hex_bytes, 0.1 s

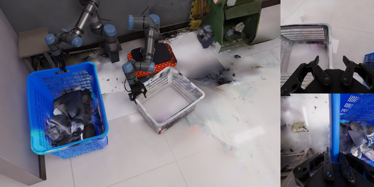R -651 1293 1146, 11 98 -15, 22 -17 -96, 27. L -11 1347 865, 32 85 -41, -82 3 -58, 87. Camera 1650, -1 82 57, 100 1 0

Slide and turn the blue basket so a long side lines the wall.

7E48037FD8058057EFFFF80080080080080080000F
